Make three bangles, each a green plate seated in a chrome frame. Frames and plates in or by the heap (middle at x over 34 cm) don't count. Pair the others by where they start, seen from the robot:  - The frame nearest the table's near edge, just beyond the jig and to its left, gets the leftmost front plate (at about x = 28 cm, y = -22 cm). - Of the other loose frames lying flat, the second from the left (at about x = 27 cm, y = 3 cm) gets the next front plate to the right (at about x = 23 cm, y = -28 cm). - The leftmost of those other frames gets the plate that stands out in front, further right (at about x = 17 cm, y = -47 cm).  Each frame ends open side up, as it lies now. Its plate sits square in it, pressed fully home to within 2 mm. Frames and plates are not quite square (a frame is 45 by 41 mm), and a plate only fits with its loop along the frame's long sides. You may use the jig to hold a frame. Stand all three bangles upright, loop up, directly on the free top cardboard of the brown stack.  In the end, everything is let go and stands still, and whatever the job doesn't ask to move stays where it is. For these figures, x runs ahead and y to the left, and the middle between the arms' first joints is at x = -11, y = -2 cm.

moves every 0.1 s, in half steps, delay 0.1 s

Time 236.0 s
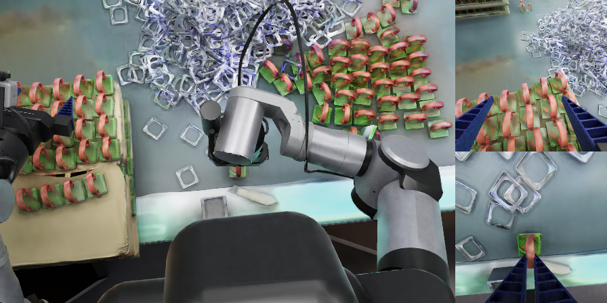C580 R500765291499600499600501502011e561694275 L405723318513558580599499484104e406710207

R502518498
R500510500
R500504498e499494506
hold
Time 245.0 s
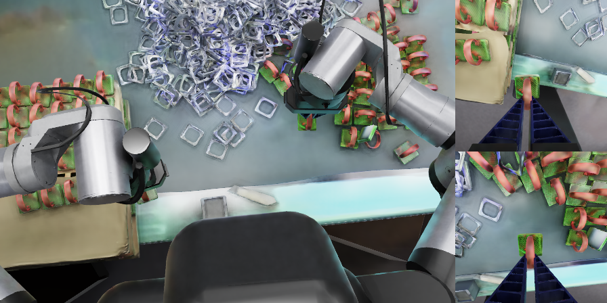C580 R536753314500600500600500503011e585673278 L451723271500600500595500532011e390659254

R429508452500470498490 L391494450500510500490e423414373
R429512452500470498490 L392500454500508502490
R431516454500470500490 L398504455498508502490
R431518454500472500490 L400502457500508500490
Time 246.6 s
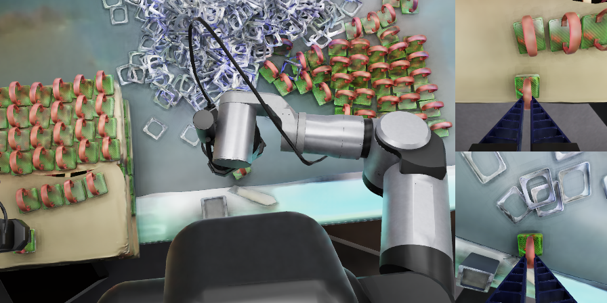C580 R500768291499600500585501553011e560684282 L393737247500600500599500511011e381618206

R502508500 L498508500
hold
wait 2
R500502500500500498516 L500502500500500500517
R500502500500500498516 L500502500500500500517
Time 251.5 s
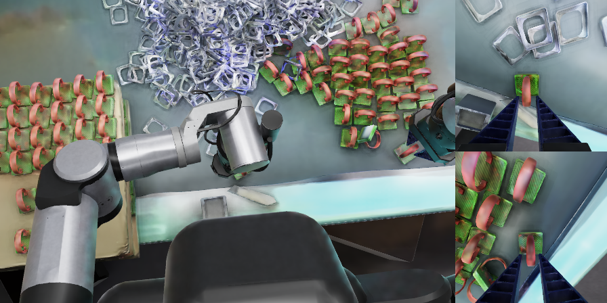C580 R600768301500600500556500417026e614664249 L501769290500600500585500552027e441685270

R502504500500500500474 L500506498500502500474
R502504498498500500474 L500504498500502500474
R502502498498500500487 L500502498500500500486
R500502498500500500490 L500502498500500500490
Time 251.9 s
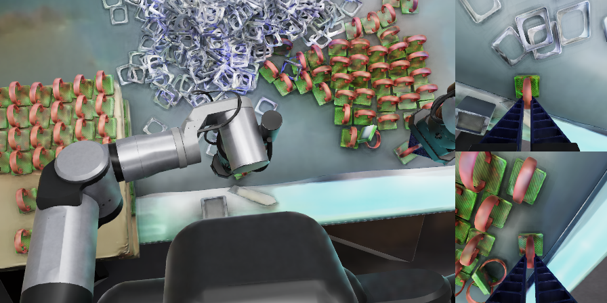C580 R600769301500600500556500417012e613664249 L501770290500600500586500552011e441685270

R500502498500500498490 L500502500500500500490
R500502498500500498489 L500502500500500500490
L498482500500496500490
L498462500500492500490
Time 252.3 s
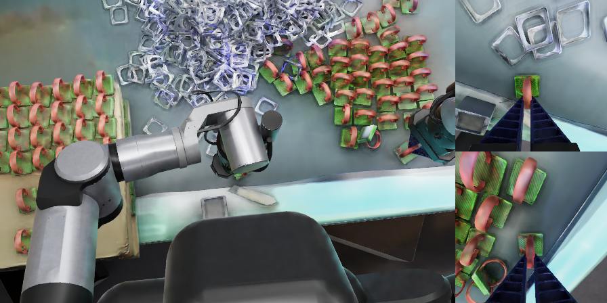C580 R600769301500600500556500417012e613664249 L501769290500600500585500552011e440685270

L485456512500484500490
L471464523500478500490
L448482539500468500490
L434494549500462500490
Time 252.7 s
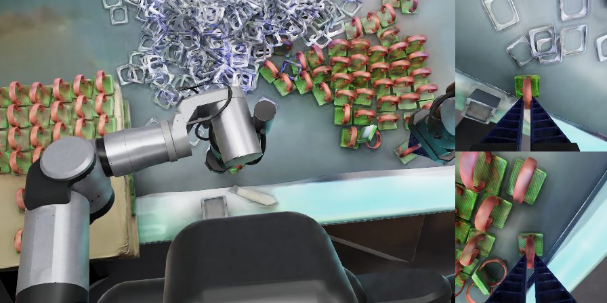C580 R600769301500600500557500418012e613664249 L497762294500600500577500563011e436683271

L430502549498462500490
L437502543498464500490
L454502531500472500490
L470502521500482500490
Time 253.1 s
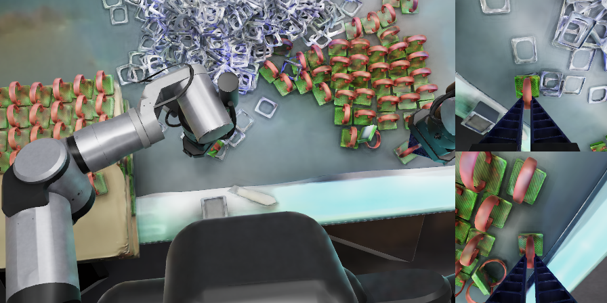C580 R600769301500600500557500418012e613664249 L484762303500600500559500581011e428682270

L487500511500492500490
L493500505
hold
hold
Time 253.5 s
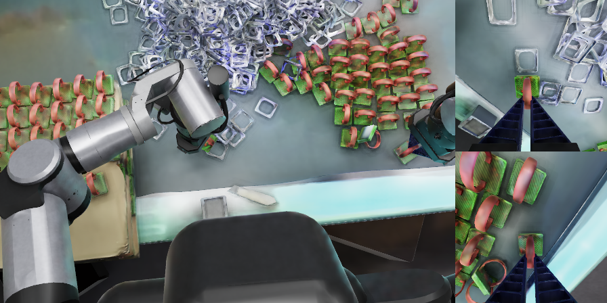C580 R600769301500600500557500418012e613664249 L481762305499600500554500584011e426682270

L478500514
L457502528500498498490
L457516526
L472528517
L485528506
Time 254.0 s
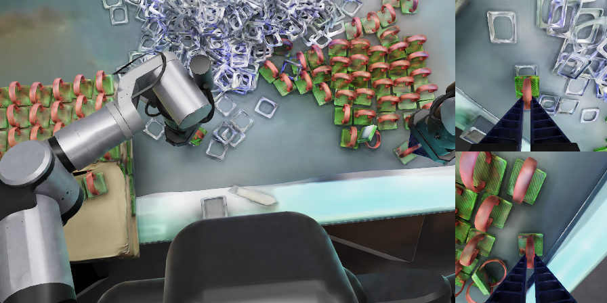C580 R600769301500600500557500418012e613664249 L475764310500600501554499584011e424681269

L492526501
L500520498
L498514498
L498510496
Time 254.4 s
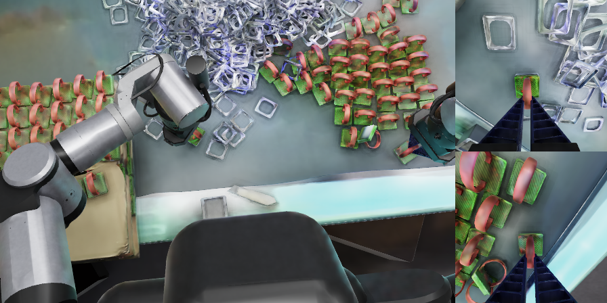C580 R600769301500600500557500418012e613664249 L473769310500600500553499584011e424683268

L497510494
L499508494
L497510492
L497510492
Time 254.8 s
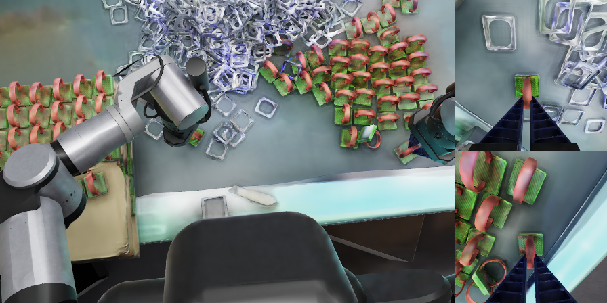C580 R600769301500600500557500418011e613664249 L473769310500600501554499584011e424683268

L497510492
L497510494
L499510494
L499510494
L497508494
L497508494
L499508494
R500480498 L497486492
R500460498 L497462492
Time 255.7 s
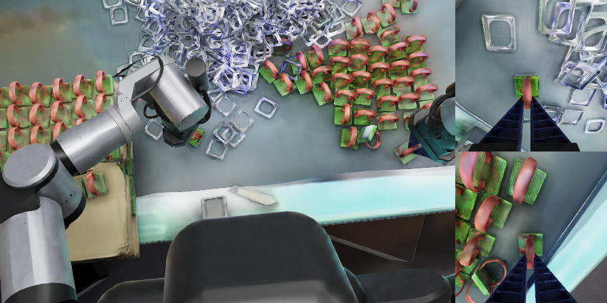C580 R600769301500600500557500418011e614663249 L473769310500600501553499585011e423683268

R492436501500492500490 L493424487
R482424498500484502490 L490398481
R454438499502476502490 L482384466500514500490
R432460497502470500490 L477380455500528500490
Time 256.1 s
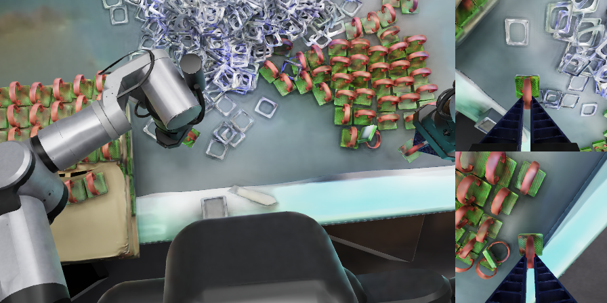C580 R597756300500600500562500422011e615656248 L471753305500600499554500584011e417677269

R402482491500460500490 L471380451502532500490
R386494490500454500490 L467384450502534500490
R375498486500452502490 L448402438502534500490
R377496489500454500490 L431420430502532500490e418428457
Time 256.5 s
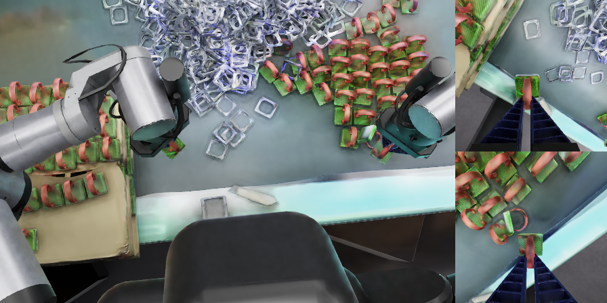C580 R577753298500600500582500443011e613659253 L464730295500600499572501569011e405665266

R377498489500454500490e456562550 L414456420502532500490e407432434
R377498489500452502490e446564552 L404480421502534500490
R376498491500452502490 L399498413498534500490
R376498491502452500490 L398500417500530500490
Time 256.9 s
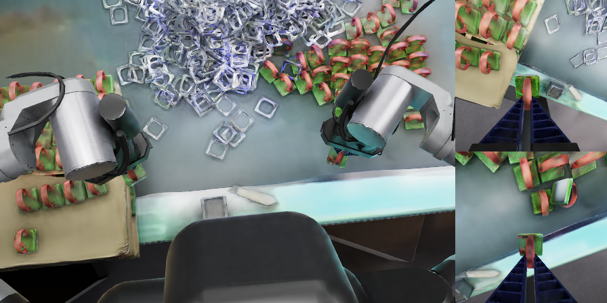C580 R552753296500600499597500474011e603671263 L445721279500600500587500549011e387653251

R378504489502452500490 L399502415500530502490
R381508487500452500490 L399502415500530502490
R384518489500452500490 L404504419498528500490
R384524491500454500490 L410506424498526502490
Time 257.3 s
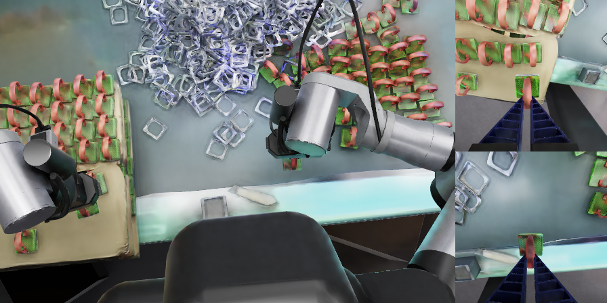C580 R526755293500600500600500509011e585679274 L424721262501600501596499527011e376638225

R394530491500458498490 L426526438498522502490
R404530492500460498490e402506530 L443544448498518502490
R432534493500470498490e430500519 L469554467498508500490
R458538499500480498490 L488556481
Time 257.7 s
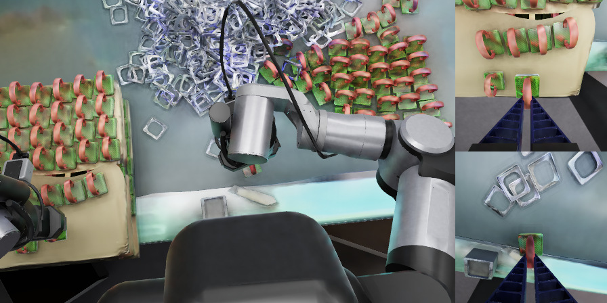C580 R505761291500600500592501539011e566684281 L411727252500600501599500512011e379622209

R482536500500490498490 L499548492
R494530501 L499538494
R500524500 L500526496
R500518500 L500520496
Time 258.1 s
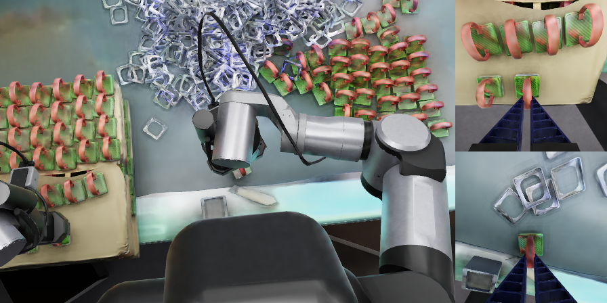C580 R500768291500600500589500545011e560685281 L410736250500600501599500512011e377627211

R500508500 L500510500
R502504500
R502504500
hold
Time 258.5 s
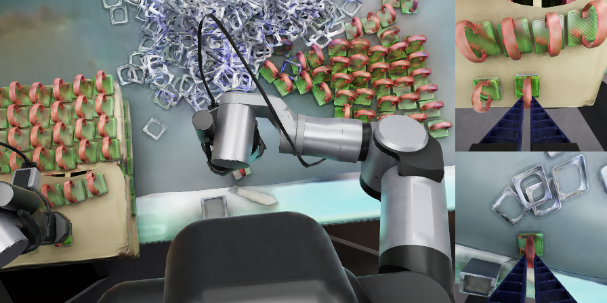C580 R500769291500600500589500545011e559686281 L410738250500600500599500512011e376628212

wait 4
R500504500500500500516 L500500500500500500517
R500504500500500500516 L500500500500500500517
R502502500500500500513 L500500500500500500513
hold
hold
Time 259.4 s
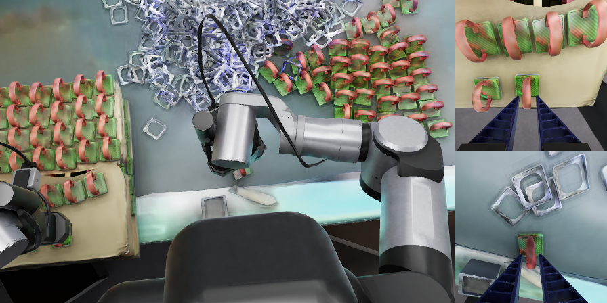C580 R501769291500600500589500545026e559686281 L410738250500600500599500512027e376628212

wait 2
R500490500 L500478500
R500480500 L500456500
R500466502 L509446507
R500460502 L521446510
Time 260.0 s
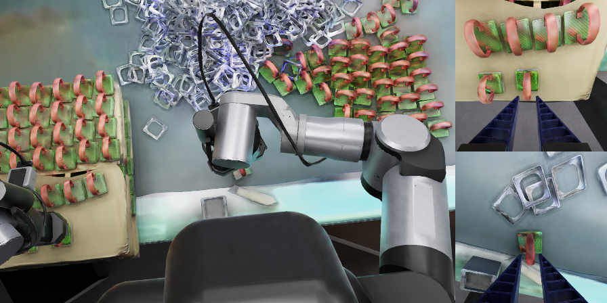C580 R501767290500600500589500545027e560685281 L410733250501600500599500513027e377626211

R504456502500504500500 L548466523
R510456503 L569486534
R521464506500504500500 L588498540
R532472505e535468510 L590500542
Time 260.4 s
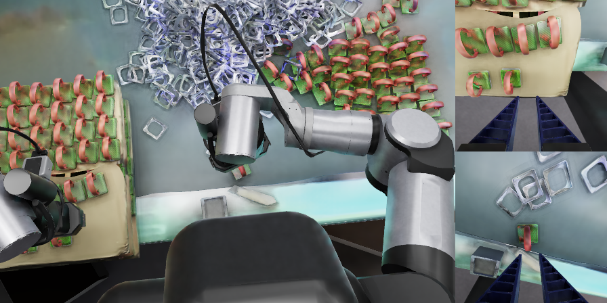C580 R502758291500600500590500544027e563681283 L421727254500600499599500513027e376633218

R544480507500506500500e546468505 L596502545
R553486510 L598502547e543606623
R561490509500506500500 L600512545504500500500e563588620
R565488509500508500500 L602520547508496501500
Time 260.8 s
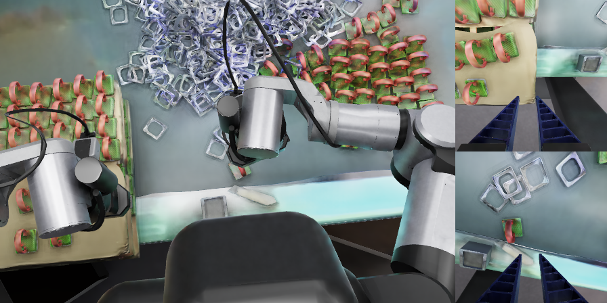C580 R512755293501600500591500540027e572676283 L441728263500600500599500513027e381655242

R569488510500508500500 L598534543512490503500
R569488510 L596544543515486506500
R569490510500506502500 L596556539515486506500e602532577
R567490509500508502500 L596562541515486506500e605522568
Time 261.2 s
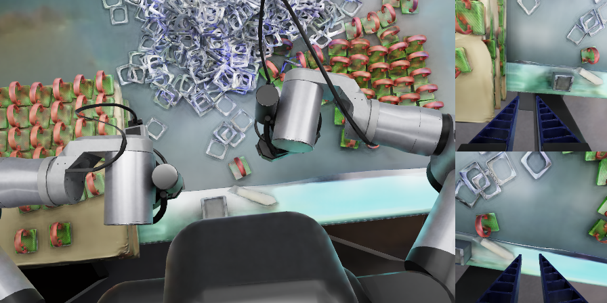C580 R527752295500600500593500536027e584672279 L462736272497599510597500523027e400669261

R566490507500508500500 L594566542515486508500
R561488509500506500500 L594568540515484506500
R553490508500504500500 L592568540515484506500
R548492507500506500500 L590568542515484508500e619520519
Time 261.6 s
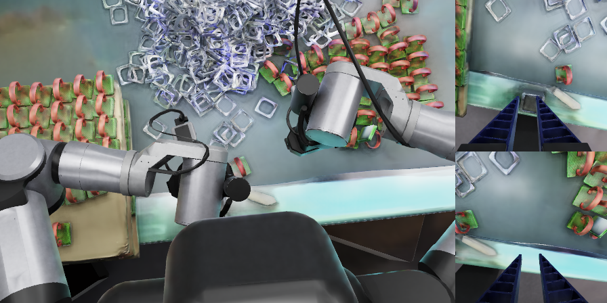C580 R540750297500600500595500532027e595667273 L483749281492597521594501534027e423676271

R538494504 L578558539515484506500e607506512
R532494503 L564548537513488505500
R522496502500502500500 L544536525510492505500
R516498502 L530524517506494503500
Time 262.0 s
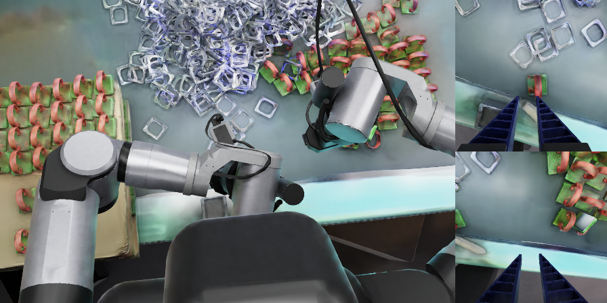C580 R548749298500600500595500530027e600664270 L499760288486595529590500543027e443679273

R508500501 L513512509
R502500500 L504502504e506490505
Le502488504
L500500504
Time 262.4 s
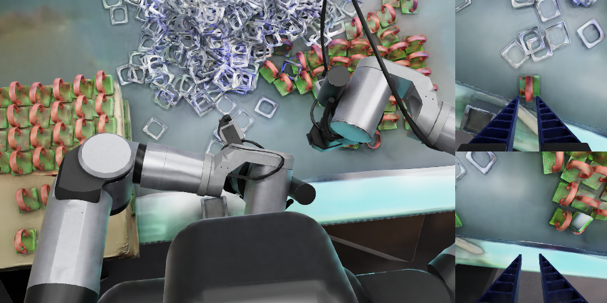C580 R550749299500600500596500530027e601663269 L501762289485594530589500545027e448680272

hold
hold
L500518504
L501536506502502500500
L498536504
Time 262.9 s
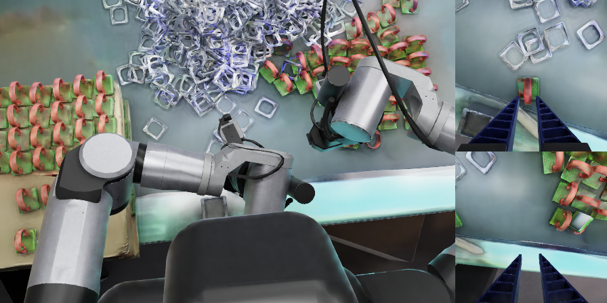C580 R549749299500600500596500529027e601663269 L501765290485594531590500545027e448680272

L497526506
L497516506
L500508502
L500504500500502500474
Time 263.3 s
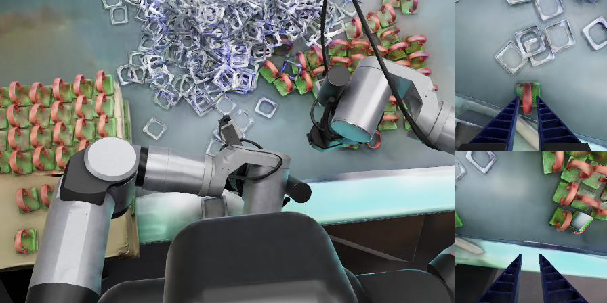C580 R549749299500600500596500529027e601663269 L501769291485594531590500544027e449682271

L502502500500502500474
L500500500500500500487
L500500500500500500490
L500500500500500500490
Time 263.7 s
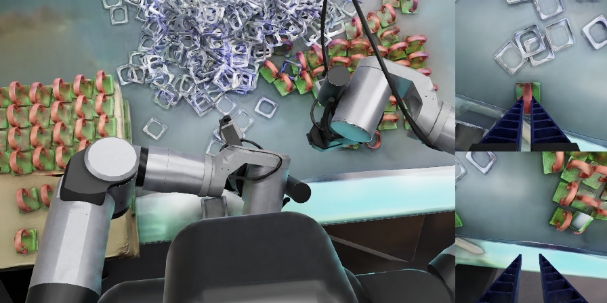C580 R549749299500600500596500529027e601663269 L501770291485594531590500544012e449682271

L500500500500500500490
L498478502500496500490
L496456502500494500490
L476456514500488498490
L458468520500482498490
L422484532500474500490
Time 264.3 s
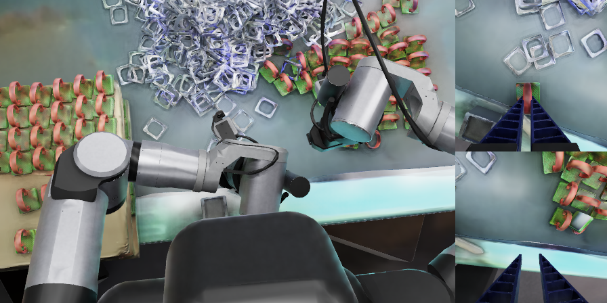C580 R549749299500600500596500529027e601663269 L497763293483594530587500550012e445679273

L406496536500470500490e431482505
L387502544500464500490e424484500
L384500546500464500490
L397502539498466500490
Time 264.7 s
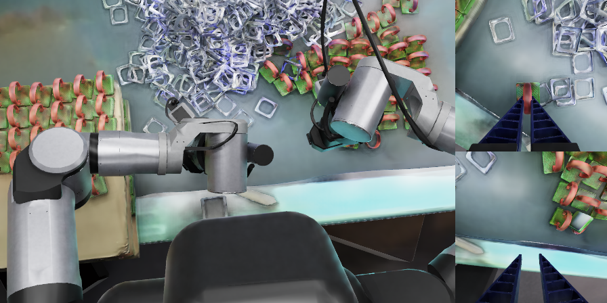C580 R549749299500600500596500529027e601663269 L476762301476594525573500569011e431676273

L414502535500470500490
L441502526500480500490
L460500516500486500490
L483500506500494498490
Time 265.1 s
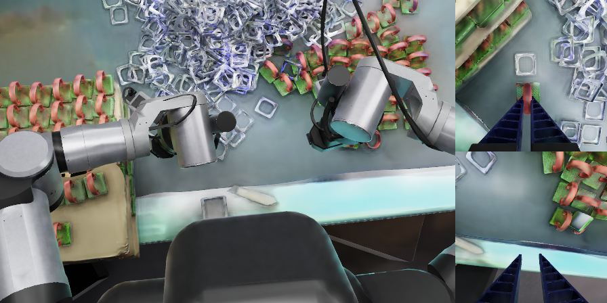C580 R549749299500600500596500529027e601663269 L460762308472594521559500581011e421675271

L494500503
hold
hold
hold
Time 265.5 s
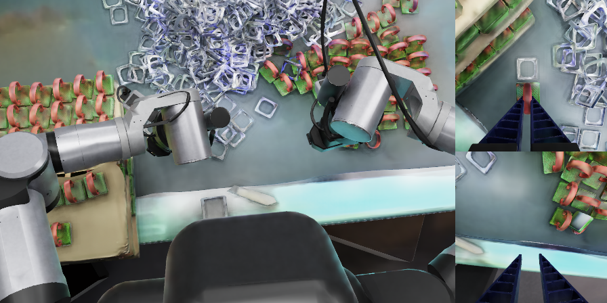C580 R549749299500600500596500529027e601663269 L459762308472594520558500582011e420674271

L485500510
L468502521
L455504527
L455508529
L470518519
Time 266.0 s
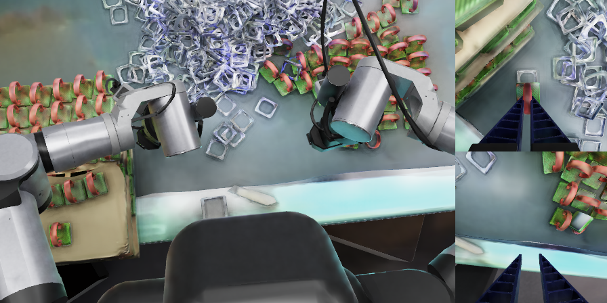C580 R549749299500600500596500529027e601663269 L452763313472594520558500581011e417674270

L485526508
L496526502
L498520500
L500514498
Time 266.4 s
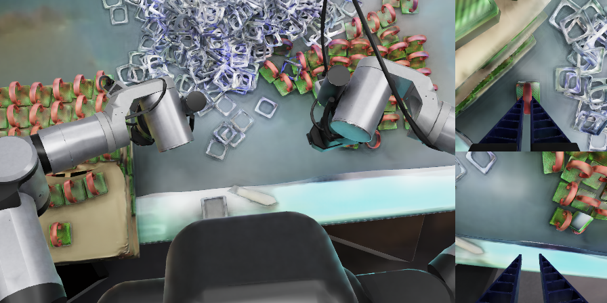C580 R549749299500600500596500529027e601663269 L449767315472594520557499582011e416675269

L500512500
L500512498
L501510494
L499508494
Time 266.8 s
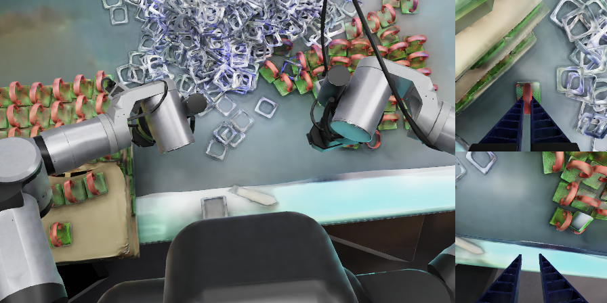C580 R549749299500600500596500529027e601663269 L449769314472594520558499582011e417676269

L499508492
L499508494
L499508494
L499508494
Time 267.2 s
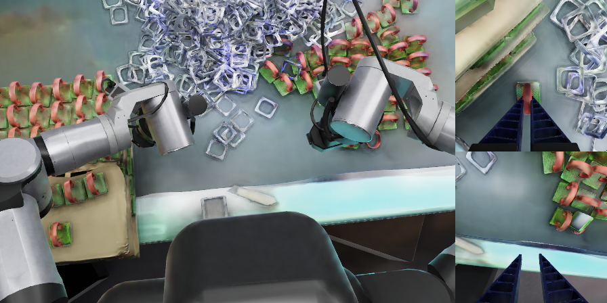C580 R549749299500600500596500529027e601663269 L449769314472594521558499582011e416676269

L499508494
L499508494
L499508494
L499508494
L499508494
L499486492
L499464492
L503428490
L508404485
L513388471500490500490
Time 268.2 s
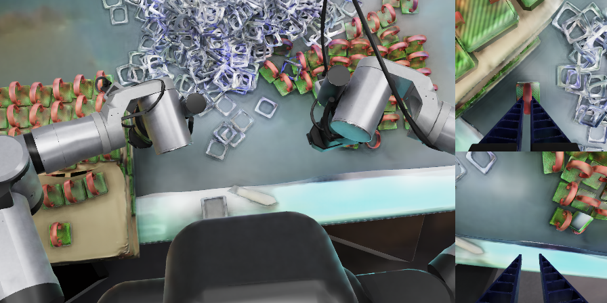C580 R549749299500600500596500529027e601663269 L449760312472594519557500582011e414671269

L516382460500478500490
L515382455502472500490
L511384453502470500490
L496400441502474500490
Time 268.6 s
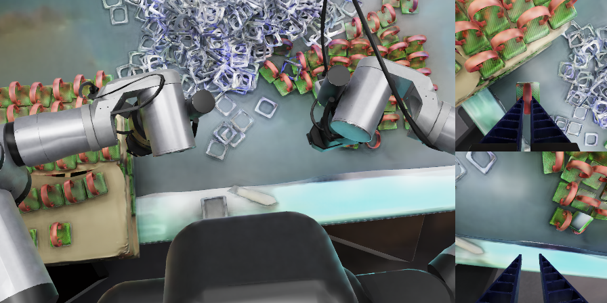C580 R549749299500600500596500529027e601663269 L451739304469594514544501590011e412662271

L481418430502476500490
L459450411502474500490e452446475
L444472401502472500490e440446463
L431490396500472502490
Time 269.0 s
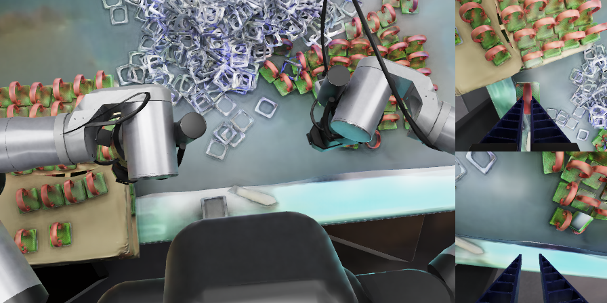C580 R549749299500600500596500529027e601663269 L446722286467594507520500598011e404652267

L431500394500472500490
L435506398500474500490
L438508403500474500490e443460433
L454528425498478500490e459472449
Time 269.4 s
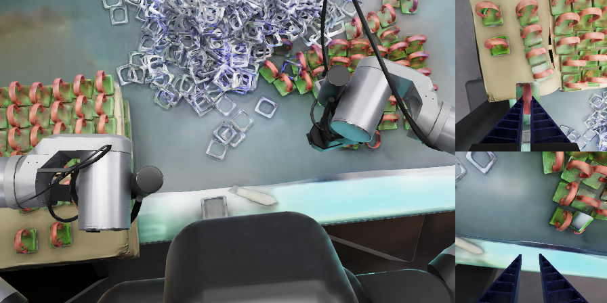C580 R549749299500600500596500529027e601663269 L432722265466594500498499600011e391648256

L465546448498484502490
L481554470498492500490
L492552483
L497542492
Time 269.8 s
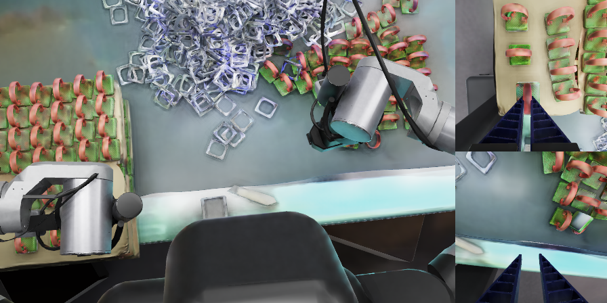C580 R549749299500600500596500529027e601663269 L426731256466594496488500599011e385647249

L499536494e507508511
L500526498e509500511
L498518500
L500510500
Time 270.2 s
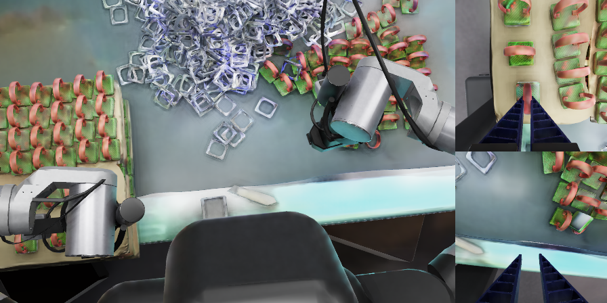C580 R549749299500600500596500529027e601663269 L426738255466594496489500599011e386649250

hold
hold
hold
L500500502500500500517
L500500500500500500517
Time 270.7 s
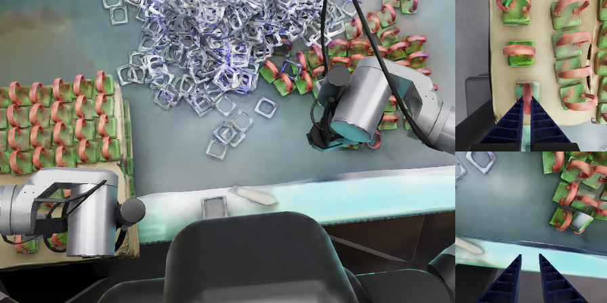C580 R549749299500600500596500529027e601663269 L426738255466594496488500599013e386650250

L500500500500500500513
hold
hold
hold
